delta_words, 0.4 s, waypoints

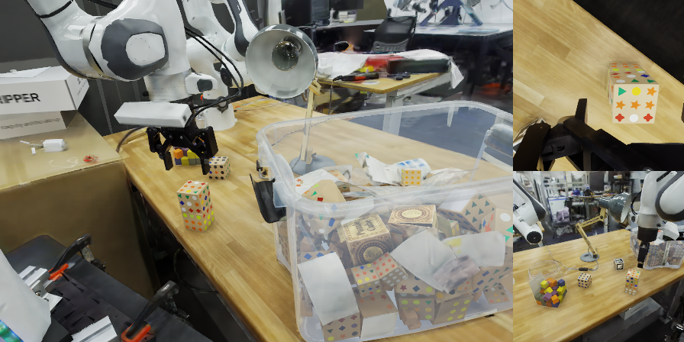R -175 317 603, 0 100 2, -95 -1 32, 88. Camera 490, -3 48 88, 100 7 0

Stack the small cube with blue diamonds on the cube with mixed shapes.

R right 113 up 139 near 20 tipnear 3 ccw 2 tipright 1 open 1
